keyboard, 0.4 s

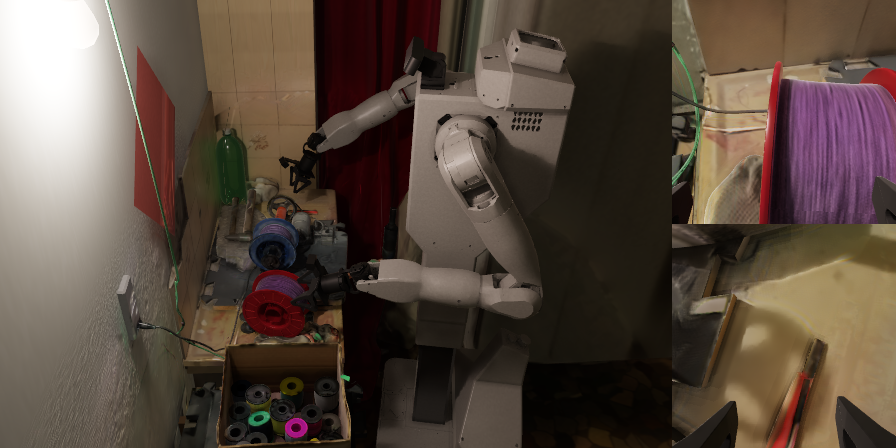R -164 1244 2078, -47 88 -10, -29 -4 95, 49. L -112 1178 1374, -90 40 17, 17 -4 99, 89. Camera 1379, 0 56 83, 100 0 0

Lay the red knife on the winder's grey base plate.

R> d55 f37 w11 k2 e16 z2
